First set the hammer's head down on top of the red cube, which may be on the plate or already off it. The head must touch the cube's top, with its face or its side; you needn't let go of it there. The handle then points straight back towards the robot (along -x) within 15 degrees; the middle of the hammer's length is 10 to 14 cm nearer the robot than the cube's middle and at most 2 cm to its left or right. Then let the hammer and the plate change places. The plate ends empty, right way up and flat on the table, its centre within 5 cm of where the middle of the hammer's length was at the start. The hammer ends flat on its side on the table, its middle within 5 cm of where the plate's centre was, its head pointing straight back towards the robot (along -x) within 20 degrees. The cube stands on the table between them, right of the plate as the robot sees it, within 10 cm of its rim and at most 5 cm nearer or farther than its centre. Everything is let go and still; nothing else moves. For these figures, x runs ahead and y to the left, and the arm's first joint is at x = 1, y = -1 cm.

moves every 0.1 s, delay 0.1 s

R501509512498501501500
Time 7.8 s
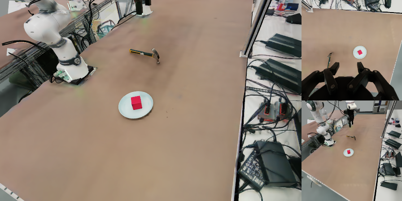C548 R486555411494600500466498406063e379494453

R502518523496502502500
R503521527495503502500
R502524531493504502500
R501525531491504502500
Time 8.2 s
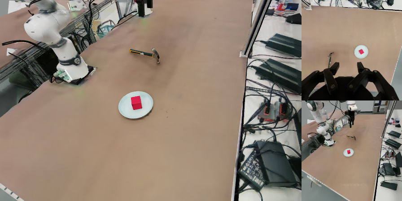C548 R487560418492600499465496406063e380494454

R499526533490505502500
R497519525492504501500
R497519525492504501500
R497520525492504501500
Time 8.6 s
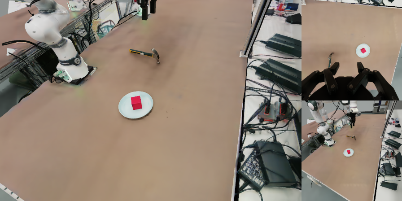C548 R488569428488599493462489408063e380493457

R498523529491504501500
R498519523492503501500
R499520525492503501494
R501522526492504501494
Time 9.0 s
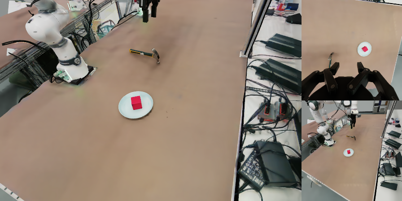C548 R488576439485598487459482410062e380494459

R503525529491505501495
R503521523492504501500
R505523524492504501500
R505524525492504502500
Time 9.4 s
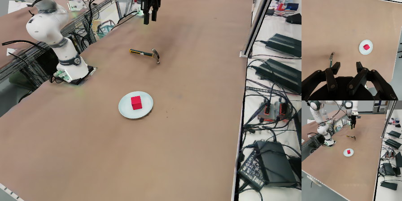C548 R488582447483597482457476413057e382494461

R506527528491504502500
R506522522493503501500
R506523524493503501500
R507523526492504501500
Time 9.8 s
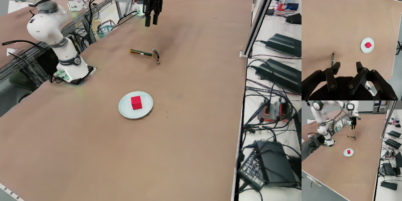C548 R488590456479595477455470416057e387496462

R507525529491504502500
R508520524493503501500
R509520526493503502495
R510521526493504502495
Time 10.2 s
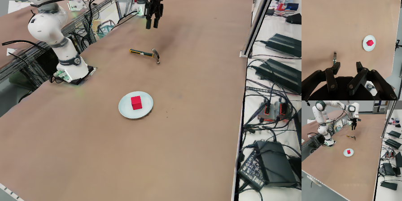C548 R488598465476593472453464419056e392498464

R510523530492505502495
R508518524492504502500
R508519525492504503500
R508519527492504504500
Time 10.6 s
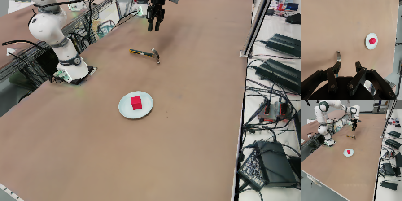C548 R489605475474591468451459423051e399501467

R508521531491505504500
R508517525492504503500
R509519526492504503500
R509520527492504503500
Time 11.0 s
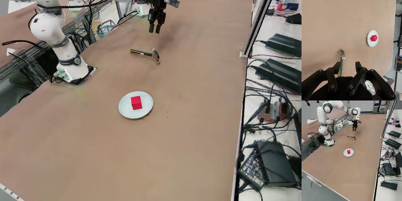C548 R490612484470588463450453428051e406507471

R509522531491505504500
R508517525492504503500
R507522524492504503495
R506525522491505503495
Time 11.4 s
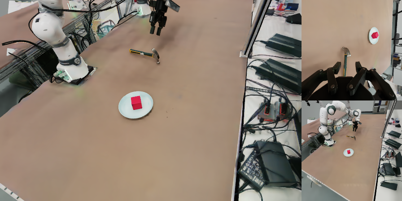C548 R490620493466585459449447432051e413514476

R505526521490505504500
R505523518491504503500
R503521509492504503500
R501516499492504502500
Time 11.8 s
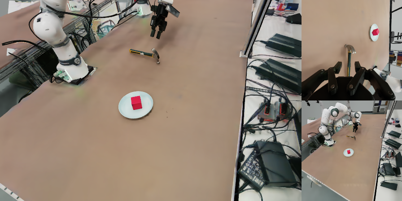C548 R490628500462581455448441438046e420522481

R500512493493504502500
R500508491494503502500
R500505492495502501500
R500504493495502501500
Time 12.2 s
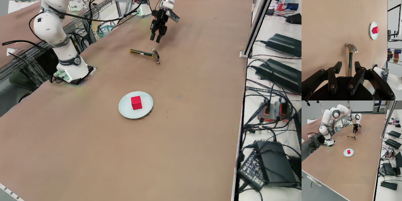C548 R489634499459578453448438442046e423526482

R499503494495501501500
R499503495495501501500
R499503495495501501500
R500501495495501500500
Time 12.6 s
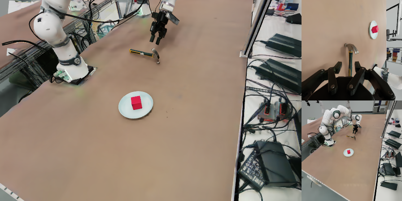C548 R488636498457577452448436444046e424528483

R501499495495501500500
R502497496496500500500
R502496497497500500500
R502495497497500500500
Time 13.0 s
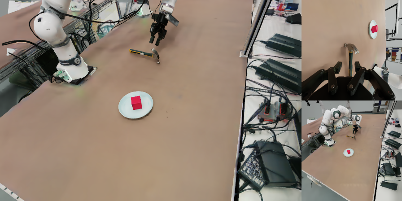C548 R487638498457576452447435445046e424528483

R502495497497500500500
R502496498
R502498499
hold
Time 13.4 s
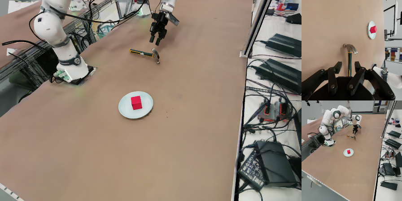C548 R487636497457575450447434447046e424529483

hold
hold
hold
hold
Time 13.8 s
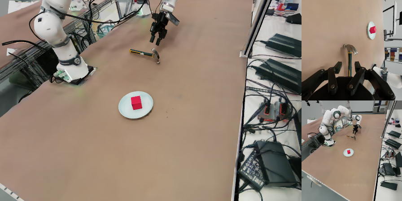C548 R488637497457575449447434447046e424529484

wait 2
R494508494
R488517489
R483526484
R481530482
R481528483501501499500
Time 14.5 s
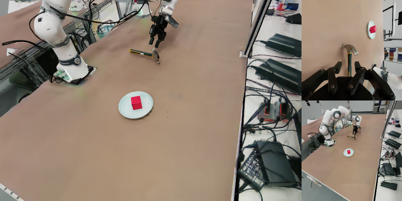C548 R485641495456573449448432448046e424529483

R484522485
R486516488502501498500
R489512490502500497500
R490510492502500497500
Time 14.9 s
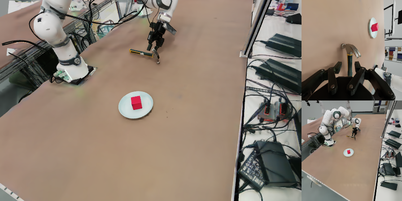C548 R481648491454573449448431449046e425529482

R490507492502500497500
R490506493502500498500
R491505492502500498500
R491505492502500498500
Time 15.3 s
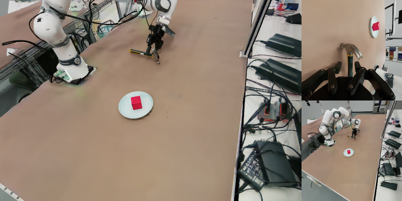C548 R480651489454573449448431449046e425529482

R492504493502500497500
R494502495502500497500
R495500496502500497500
R496498497502500498500
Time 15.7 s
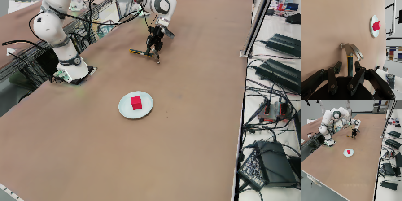C548 R479653488454573449448432449046e425529481

R496498497502500498500
R496498497502500498500
R495498497
R494499498
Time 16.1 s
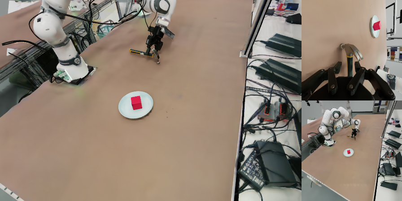C548 R479652488456574449447433449046e424528481

R495500500
R496501501
R498502502
R500502502
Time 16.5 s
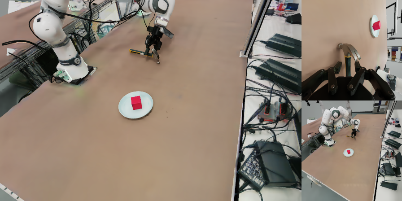C548 R477652487456575450446433448046e423526480

R501501502
R502501501
R502501501
R502501501
R502501501
R502501501
R502501501
R502501501
R502501501
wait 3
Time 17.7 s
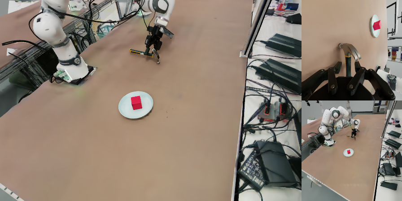C548 R478652487456575450446434448046e423526480

hold
hold
hold
hold
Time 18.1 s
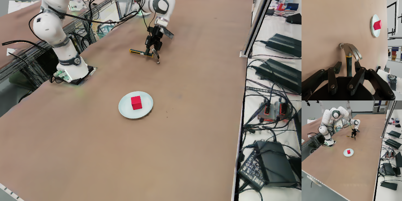C548 R478652488456575450446434448046e423526480

R499498500
R498498500500500500460
R498499500500500500460
R498499499500500500460
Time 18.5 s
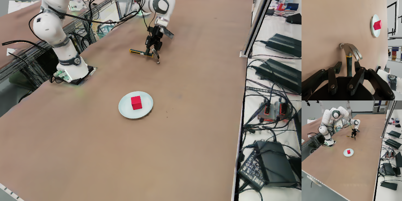C548 R478652488456575450446434448041e423526480

R498499499500500500463
R498499499500500500471
R500501501500500500478
R500501501501500500479
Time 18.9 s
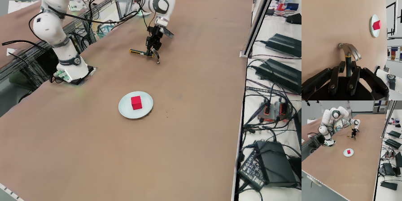C548 R478652487456574450447433448022e423526480

R500501500501500500479
R500484500501498500479
R500467500501496500490
R497448490501494501490
R493432478501492502490
R486439463501493502490
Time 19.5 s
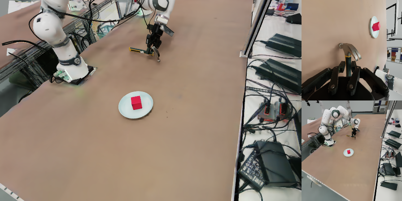C548 R478647488457575450448434446022e421523479

R481453452501493501490
R477469445500494501490
R481482457499495501490
R482489459500495500490
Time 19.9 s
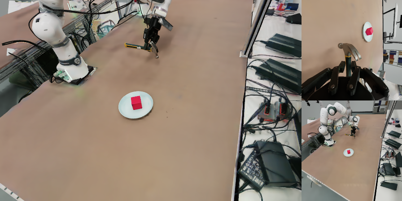C548 R475635477457575449451433444022e414514475

R484491458500494500490
R483490453500494500490
R487489462500495499490
R487487460501495499490
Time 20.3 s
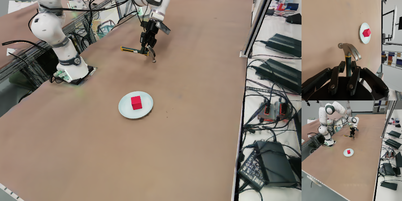C548 R471635466457574448454432443022e410510471

R486487458501495499490
R485486452500494499490
R488487462500495499490
R487488461500495499490
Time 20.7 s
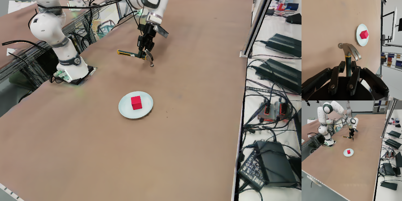C548 R467634453458574447455432441022e406506467

R486488459501494499490
R485488453501494499490
R488488463501495499490
R487487461501495499490
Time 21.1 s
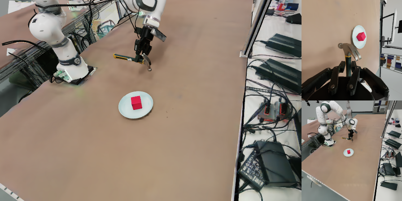C548 R464633444459574447457433440022e403504465

R487487460500495499490
R485487454500494499490
R488488464500495499490
R487488462501495499490
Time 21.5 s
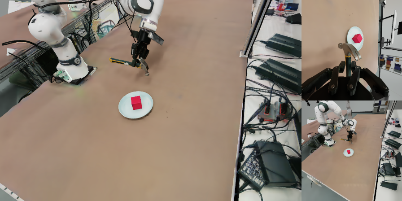C548 R461632433460574446458432439022e399501462

R487488460501494499490
R485488455501494499490
R488488464501495499490
R487488463501495499490
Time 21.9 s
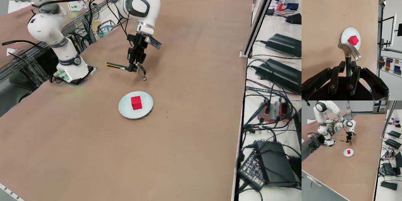C548 R457632422460574445460433438022e395499459

R488488461500494499490
R486488456500494499490
R489489465500495499490
R488489464501495499490
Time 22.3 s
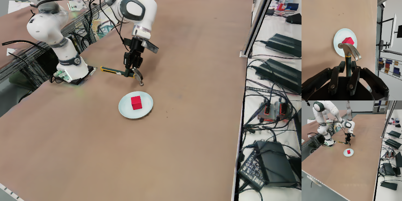C548 R454631411461574444462432437022e392498457

R489489464501495499490
R489489463501495499490
R489490465501495499490
R492490476500495499490
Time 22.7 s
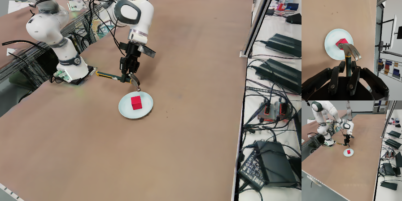C548 R450631401462574444463433436022e390497455

R494495482500496499490
R496498486500496499490
R498501487500496499490
R498501486500496499490
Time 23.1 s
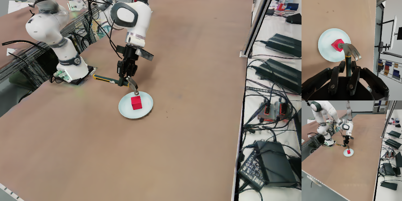C548 R448631396463574444464433435022e389497454

R498502486500496499490
R499502487500497499490
R500503487500497499490
R500503487500497499490
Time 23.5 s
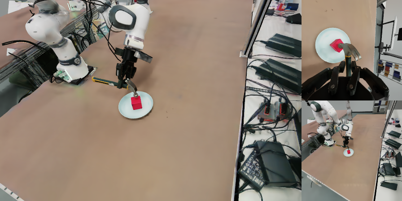C548 R447633394464574444464433435022e389497453

R501502488500497499490
R501500490
R502498492
R502497494
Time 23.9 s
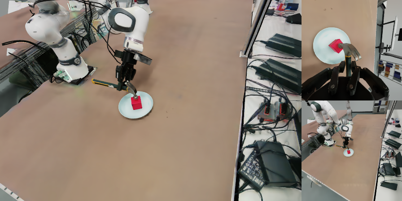C548 R447635392464575444464433434022e390497452

R502496494
R501496495
R500496497
R500497499
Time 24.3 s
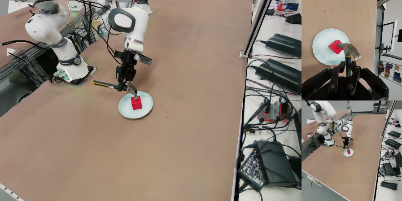C548 R447634391465574443465433434022e390497452

R500497500
R499497501
R499497501
R499498501
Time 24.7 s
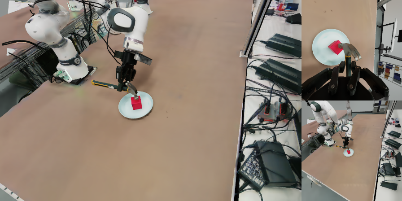C548 R448634391466575443465433434022e390497452

hold
hold
hold
R500505500
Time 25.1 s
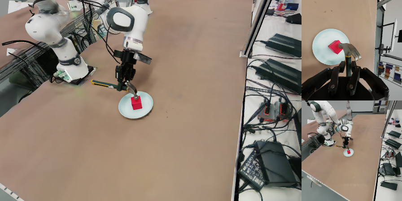C548 R447634391466575443465434434022e389497452

R500508500
R501511500
R501513500
R502514499
R502515499
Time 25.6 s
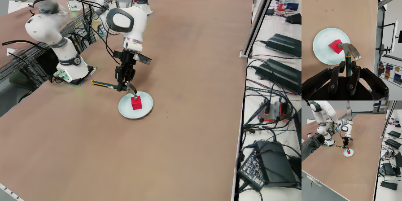C548 R447635391466575443466434433022e389497452

R502515498
R502512498
R503510498
R503507498
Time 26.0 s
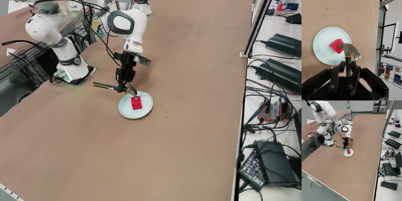C548 R447637391466575443467434432022e390498452

R503506498
R503506498
R503506498
R503506498
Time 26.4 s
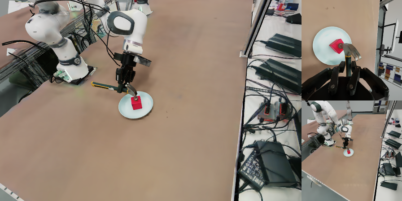C548 R447638391466575443466434433022e391498452

R503505498
R503504499
R502504499
R501504500
